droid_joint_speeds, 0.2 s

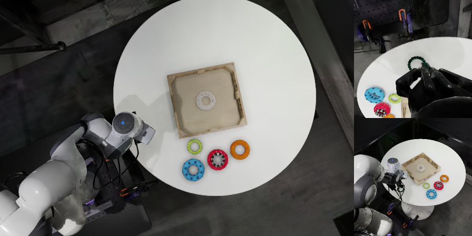R joints 16 -10 7 -161 -1 151 34, 341 140 48, 0 -1 -100, 16 99 -1, 12. Camera 475 32 1387, 3 6 -100, 91 -40 0

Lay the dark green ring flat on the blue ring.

[-0.07, -0.05, -0.22, 0.05, -0.05, -0.07, -0.34, 1.00]
